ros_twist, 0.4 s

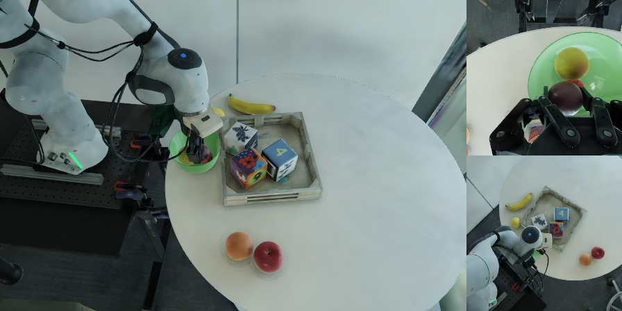R 388 -33 76, -1 0 -100, -1 100 0, 54. Camera 558 -606 872, -7 58 -81, 99 11 0

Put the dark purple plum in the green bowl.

twist: {linear: {x: 0.001, y: 0.000, z: 0.031}, angular: {x: 0.00, y: 0.00, z: 0.00}}
gripper: {position: 0.069}
